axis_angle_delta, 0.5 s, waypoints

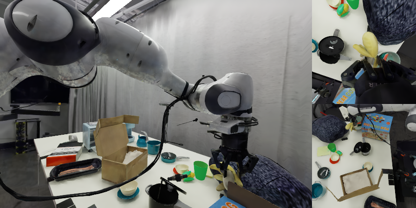R 671 -309 185, 6 1 -100, 45 -89 2, 38. Camera 182 -407 444, 72 69 -4, 69 -72 4

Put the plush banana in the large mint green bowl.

position: -0.2 -7.6 -0.3; rotation: -0.31 0.02 -0.95 8.3; gripper: 0.0
